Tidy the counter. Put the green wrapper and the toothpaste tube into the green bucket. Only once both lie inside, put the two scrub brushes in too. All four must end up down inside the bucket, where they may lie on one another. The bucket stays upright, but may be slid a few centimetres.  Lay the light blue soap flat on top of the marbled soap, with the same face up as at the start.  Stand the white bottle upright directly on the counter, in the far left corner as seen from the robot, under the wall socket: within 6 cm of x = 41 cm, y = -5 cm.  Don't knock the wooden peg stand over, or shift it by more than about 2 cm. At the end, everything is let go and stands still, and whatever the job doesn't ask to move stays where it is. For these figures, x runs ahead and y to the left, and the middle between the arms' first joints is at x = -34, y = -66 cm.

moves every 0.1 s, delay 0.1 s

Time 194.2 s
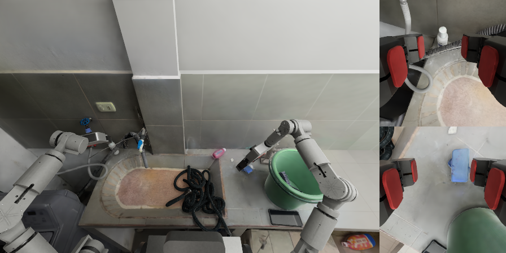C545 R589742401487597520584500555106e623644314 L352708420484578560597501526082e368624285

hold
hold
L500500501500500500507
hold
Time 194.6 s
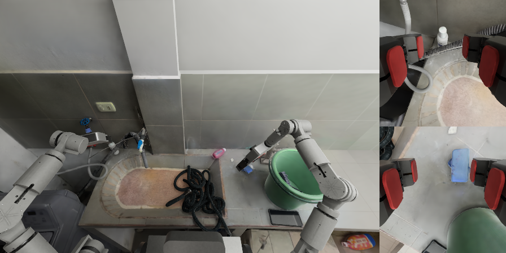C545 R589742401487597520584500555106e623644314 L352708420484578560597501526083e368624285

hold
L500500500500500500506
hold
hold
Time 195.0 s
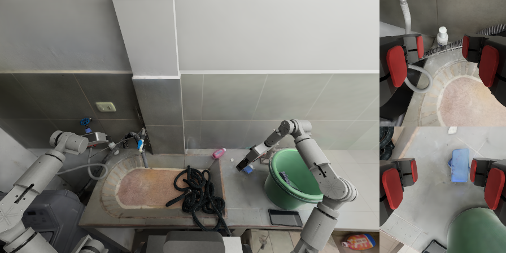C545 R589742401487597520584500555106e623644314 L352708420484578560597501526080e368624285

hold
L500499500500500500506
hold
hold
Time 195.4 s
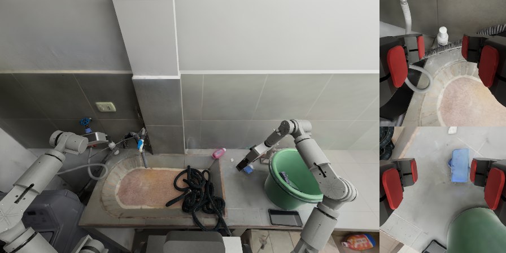C545 R589742401487597520584500555106e623644314 L352708420483578560597501526076e368624285

L500500500500500500506
hold
hold
hold
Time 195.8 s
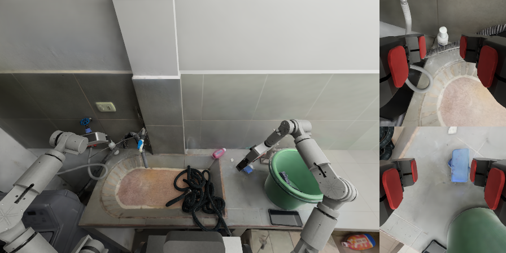C545 R589742401487597520584500555106e623644314 L352708420483578560597501526075e368624285

L500500500500500500506
hold
hold
L500500500500500500505
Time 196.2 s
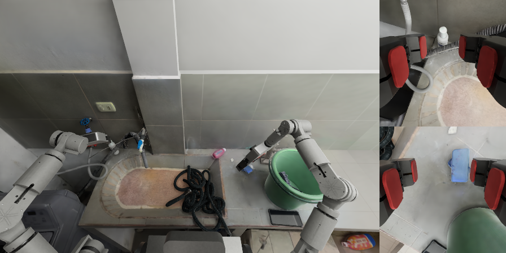C545 R589742401487597520584500555106e623644314 L352708420483578560597501526076e368624285

hold
hold
hold
L500500500500500500508
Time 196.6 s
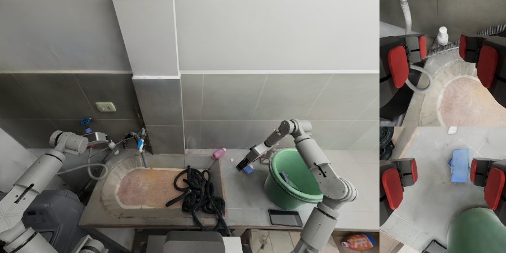C545 R589742401487597520584500555106e623644314 L352708420483578560597501526078e368624285

hold
hold
L500500500500500500506
hold
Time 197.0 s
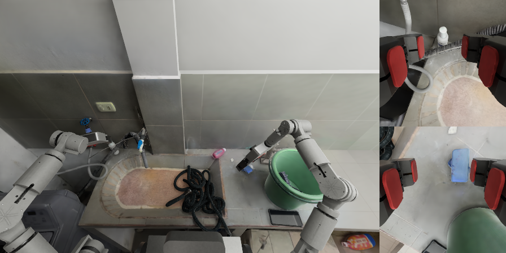C545 R589742401487597520584500555106e623644314 L352708420483578560597501526083e368624285

hold
hold
L500500500500500500506
hold
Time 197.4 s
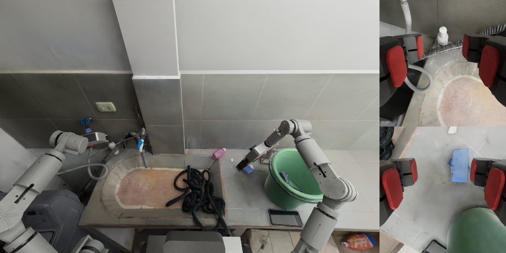C545 R589742401487597520584500555106e623644314 L352708420483578560597501526081e368624285

hold
L500500500500500500509
hold
hold
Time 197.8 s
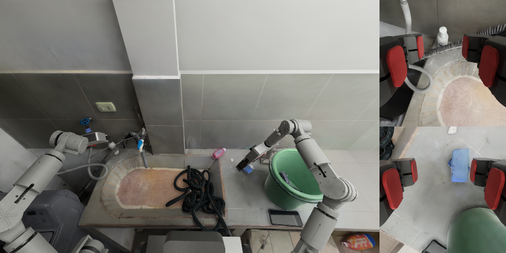C545 R589742401487597520584500555106e623644314 L352708420483578560597501526078e368624285

L500500500500500500505
L500500500500500500505
hold
hold
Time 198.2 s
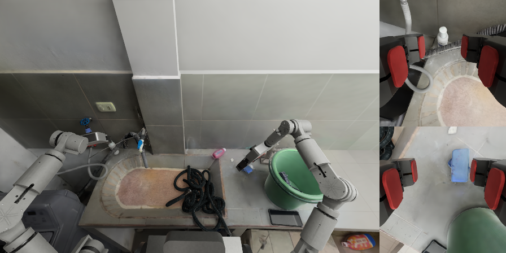C545 R589742401487597520584500555106e623644314 L352708420483578560597501526075e368624285

L500500500500500500508
hold
hold
hold
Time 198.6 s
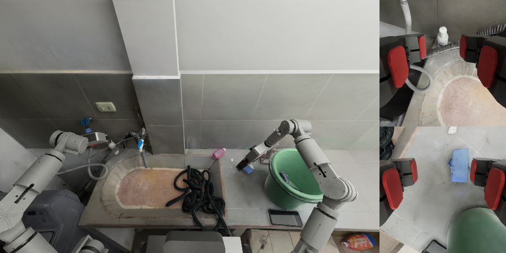C545 R589742401487597520584500555106e623644314 L352708420483578560597501526076e368624285

L500500500500500500506
hold
hold
L500500500500500500508
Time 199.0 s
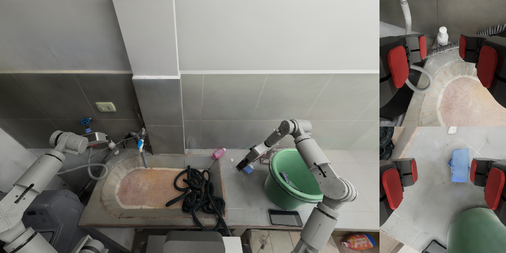C545 R589742401487597520584500555106e623644314 L352708420483578560597501526078e368624285

hold
hold
hold
L500500500500500500506
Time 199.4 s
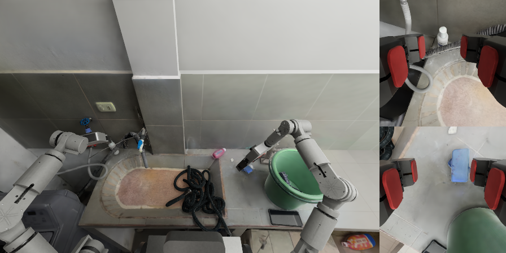C545 R589742401487597520584500555106e623644314 L352708420483578560597501526081e368624285

hold
hold
L500500500500500500509
hold
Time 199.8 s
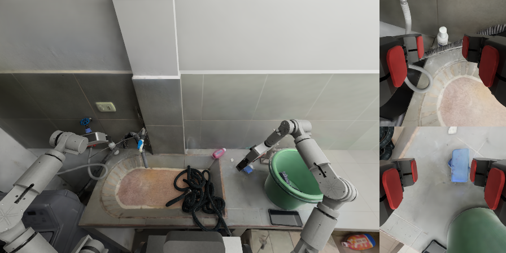C545 R589742401487597520584500555106e623644314 L352708420483578560597501526084e368624285

hold
L500500500500500500505
L500500500500500500505
hold
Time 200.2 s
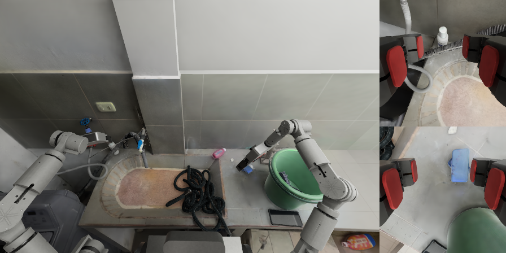C545 R589742401487597520584500555106e623644314 L352708420483578560597501526082e368624285

hold
L500501500500500500508
hold
hold
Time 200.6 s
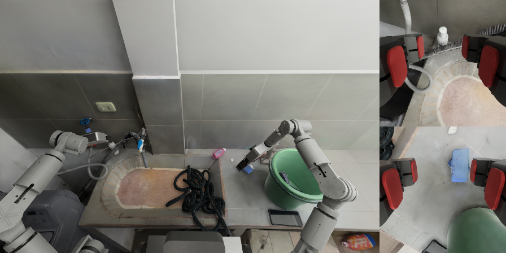C545 R589742401487597520584500555106e623644314 L352708420483578560597501526078e368624285

L500500500500500500505
L500500500500500500507
hold
hold
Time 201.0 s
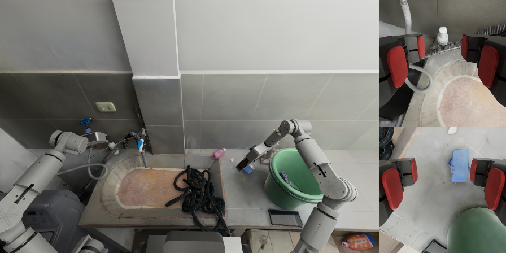C545 R589742401487597520584500555106e623644314 L352708420483578560597501526076e368624285

L499500500500500500506
L500500500500500500527
L500500500500500500525
L500500500500500500506
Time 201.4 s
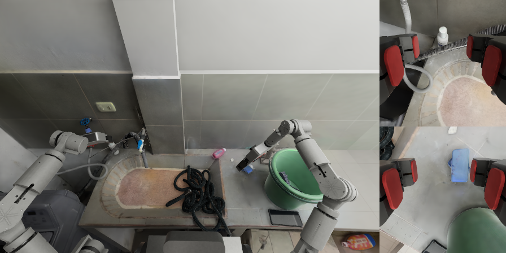C545 R589742401487597520584500555106e623644314 L352708420483578560597501526103e368624285

hold
hold
hold
hold
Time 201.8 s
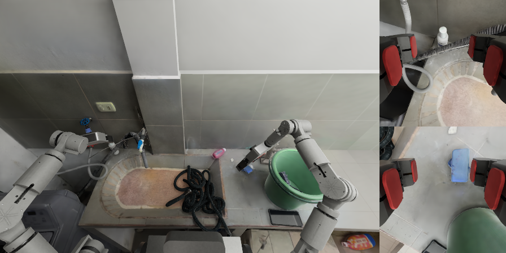C545 R589742401487597520584500555106e623644314 L352708420483578560597501526106e368624285

hold
hold
hold
hold
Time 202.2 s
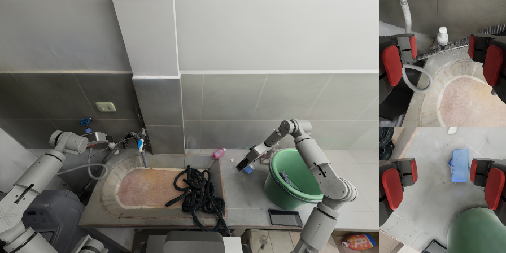C545 R589742401487597520584500555106e623644314 L352708420483578560597501526106e368624285

hold
hold
hold
hold
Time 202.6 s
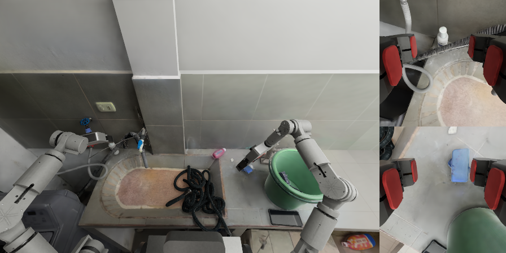C545 R589742401487597520584500555106e623644314 L352708420483578560597501526106e368624285

done
